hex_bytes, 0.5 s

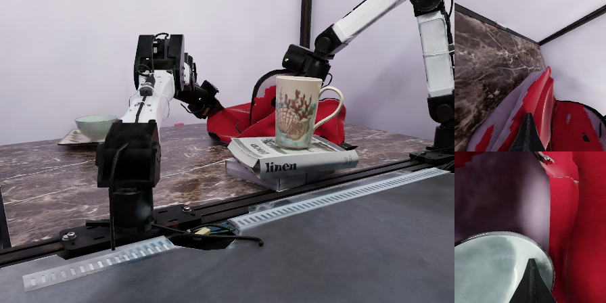R 192 223 1146, -35 94 4, -52 -23 82, 0. L -22 182 1255, 62 38 69, 56 -83 -5, 0. Camera 269, 0 25 97, 100 1 0

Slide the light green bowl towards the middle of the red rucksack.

82B8E980E63A847820FFF801800800800800800FFF
